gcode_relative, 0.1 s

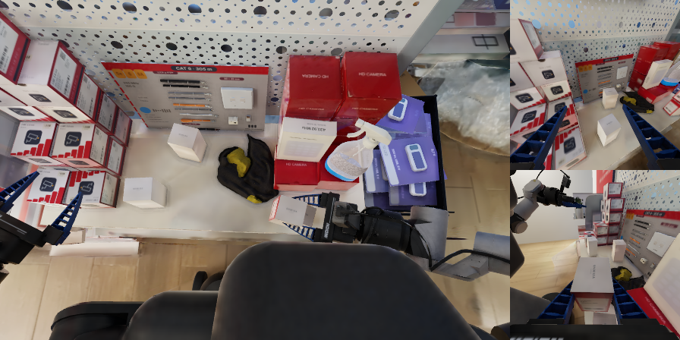R 227 -60 210, 19 95 -26, 98 -20 0, 52. L 243 421 321, 90 -36 -25, -37 -93 0, 101. Camera 145 21 838, 28 1 -96, 4 -100 0

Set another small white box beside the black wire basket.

T1 G91 G1 X0.0 Y-16.8 Z-1.2 A-0.5 B-0.2 C-0.9 S34.4
